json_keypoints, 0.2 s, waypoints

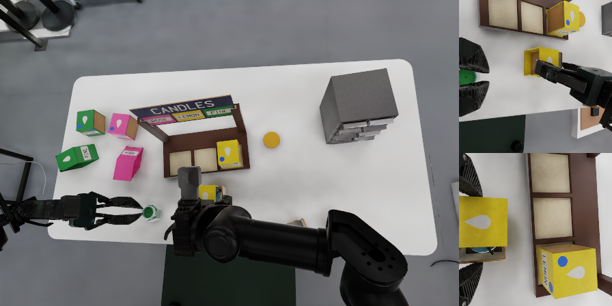R 370 -16 53, 37 2 -93, 6 -100 0, 82. L 319 167 128, 5 -67 -74, -100 -7 0, 12. Camera 305 -201 861, 24 16 -96, 4 -99 -15
{"right": {"points": [325.4, -19.3, 164.5, 366.8, 34.7, 53.2, 373.0, -67.5, 53.0]}, "left": {"points": [313.3, 247.3, 217.2, 303.0, 166.2, 127.9, 334.6, 168.5, 127.8]}}

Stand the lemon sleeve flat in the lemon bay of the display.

{"right": {"points": [324.6, -20.4, 168.0, 365.6, 26.1, 56.7, 371.8, -59.5, 56.3]}, "left": {"points": [313.0, 248.2, 216.7, 302.9, 166.3, 128.1, 334.9, 168.6, 128.1]}}
